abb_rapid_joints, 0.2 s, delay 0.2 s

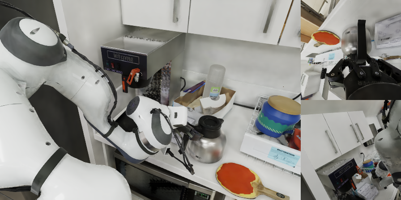R joints -93 -55 116 -145 3 201 66, 587 105 135, 73 -30 -62, 38 92 0, 54. Camera -6 -202 703, 61 58 -54, 69 -72 0
MoveAbsJ [-93.2,-55.1,115.9,-144.6,2.9,200.9,66.3], vmax, fine, tool0;
g_MoveTo 54.5;

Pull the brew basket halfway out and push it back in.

MoveAbsJ [-87.6,-52.8,112.8,-148.1,3.2,199.0,65.5], vmax, fine, tool0;
g_MoveTo 54.6;
